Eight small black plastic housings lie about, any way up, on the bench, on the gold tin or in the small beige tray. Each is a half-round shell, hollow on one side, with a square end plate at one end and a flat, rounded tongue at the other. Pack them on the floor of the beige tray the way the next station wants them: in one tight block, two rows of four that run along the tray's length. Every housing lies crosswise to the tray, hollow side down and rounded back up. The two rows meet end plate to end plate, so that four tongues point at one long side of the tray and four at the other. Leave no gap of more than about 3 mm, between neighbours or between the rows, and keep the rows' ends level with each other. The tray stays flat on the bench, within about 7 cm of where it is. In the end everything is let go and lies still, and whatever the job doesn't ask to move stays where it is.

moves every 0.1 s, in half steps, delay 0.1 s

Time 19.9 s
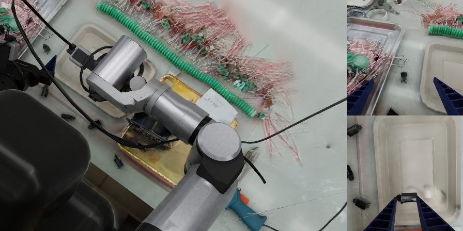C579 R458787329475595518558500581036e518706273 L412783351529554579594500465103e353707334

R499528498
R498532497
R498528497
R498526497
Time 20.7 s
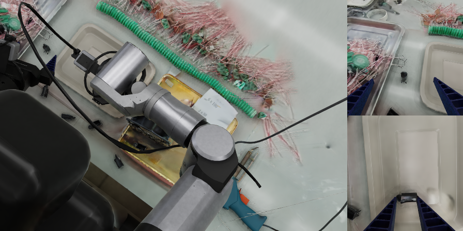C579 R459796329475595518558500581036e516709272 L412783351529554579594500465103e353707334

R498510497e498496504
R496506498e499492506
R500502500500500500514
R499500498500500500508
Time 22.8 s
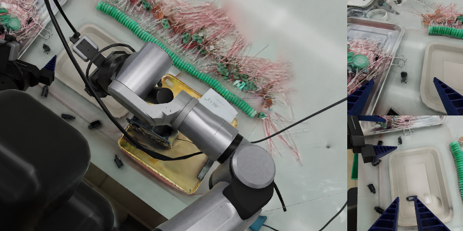C579 R454763330452582532564508576027e531702264 L412783351529554579594500465103e353707334

R495492496
hold
hold
hold
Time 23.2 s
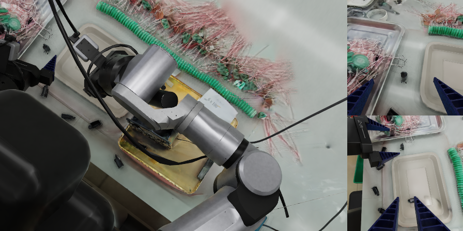C579 R454760330450580533564508577027e533701261 L412783351529554579594500465103e353707334

hold
R498502497e501502497
R490504488500496504500e503504493
R475508476501488509500e506506487
R465512463501484513500e510508482
R457512451503482519500e513508475
R451510441505480523500e516510469
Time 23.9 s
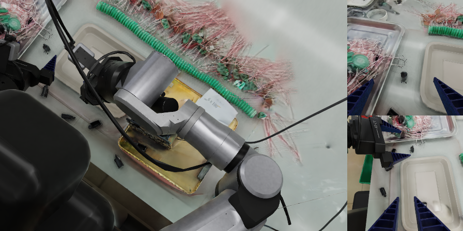C579 R447761323439574529554512583027e535703258 L412783351529554579594500465103e353707334

R446508435504480526500e515512467
R441500431508482531500e515514464
R445494433509486532500e516514459
R450488432510490534500e517514456
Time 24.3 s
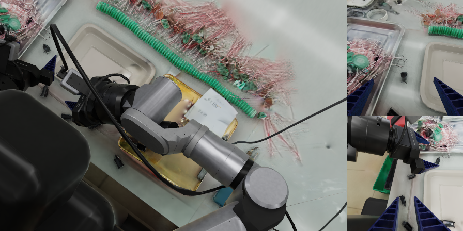C579 R435761311421557524540517590027e538705251 L412783351529554579594500465103e353707334

R457482440511498536500e517512452
R469482448510506534500e517510449
R483482459509514530500e515510445
R499488469509522525500e514508444
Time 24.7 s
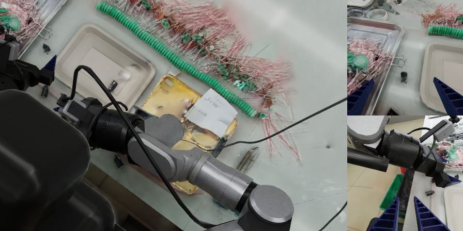C579 R429756301411534531539517591027e541707241 L412783351529554579594500465103e353707334

R511496476507530519500e511506443
R530510483505536511500e511502443
R540520481502536503500e509502444
R554536480497538495500e507500444
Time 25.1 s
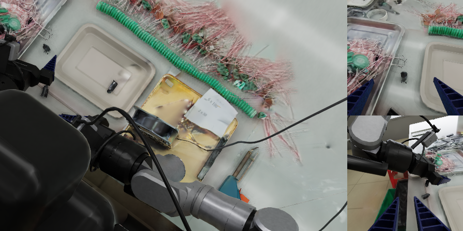C579 R434757299418523552556516581027e543708230 L412783351529554579594500465103e353707334

R569554475491542487500e504502436
R578568462487542480500e504498436
R574568453485534476500e504494450
R570566446482528476500e502492458
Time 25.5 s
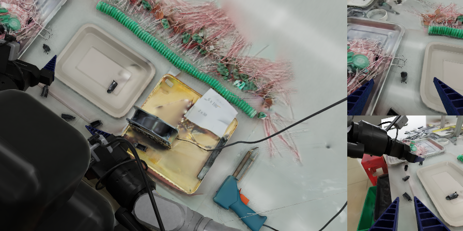C579 R449769293440537571578511561027e544707220 L412783351529554579594500465103e353707334

R566564439479524475500e501492461
R559558436479518475500e499492465
R550548437482514479500e499492469
R541538445484510482500e499494477
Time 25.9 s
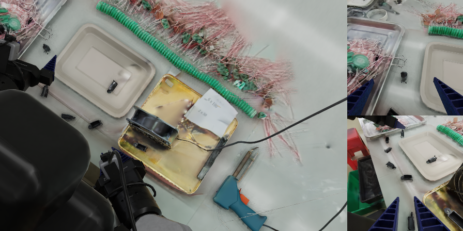C579 R462782281459556572587503548027e544706213 L412783351529554579594500465103e353707334

R529528456487506487500e499496484
R516514473493504493500e499498491
R506504487e500500496
R501500497
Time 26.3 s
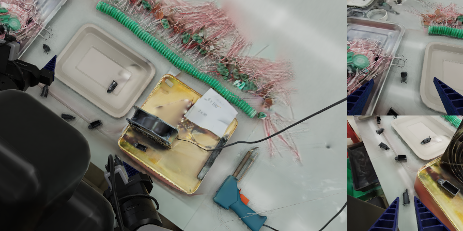C579 R466785275464562570589500546027e544705210 L412783351529554579594500465103e353707334

hold
hold
hold
R498510504
R495522508
